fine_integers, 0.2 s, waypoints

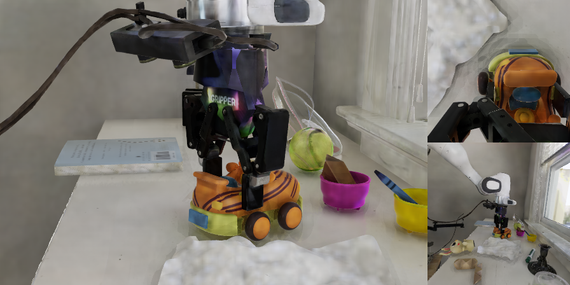R 507 20 39, 0 -1 -100, -20 98 -1, 65. Camera 274 -458 220, 40 89 -23, 91 -41 0
50653,1956,3902,-3115,31233,-141,6520

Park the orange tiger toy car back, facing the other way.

50585,2063,3729,-3244,31287,-77,2482
